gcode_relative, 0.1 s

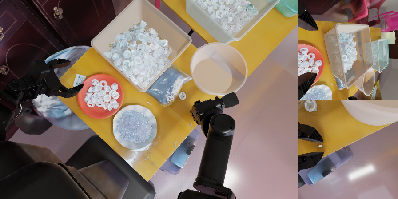R 465 -104 25, 0 -1 -100, -43 -90 0, 24. L 256 338 194, 78 -21 -59, -27 -96 -1, 94. Camera 238 -30 1071, 13 12 -98, 67 -74 0

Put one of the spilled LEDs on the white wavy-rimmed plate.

T1 G91 G1 X-0.6 Y2.8 Z-1.0 A0.5 B0.1 C-0.2 S23.5
